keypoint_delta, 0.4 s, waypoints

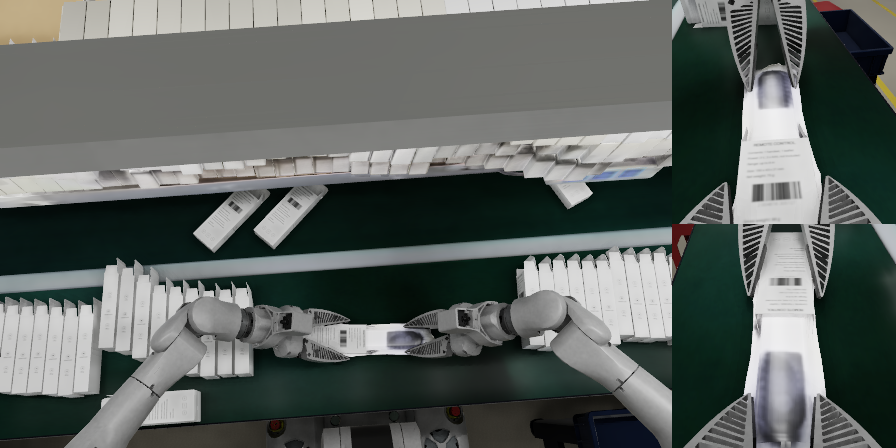R 142 1285 212, -67 74 -1, 0 2 100, 45. L -7 1290 213, 77 64 -2, -2 0 -100, 71. Camera 1313, -1 94 35, 100 2 0

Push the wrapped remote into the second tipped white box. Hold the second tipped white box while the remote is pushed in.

R483503500499499507499497497 L500500500500500504500500495
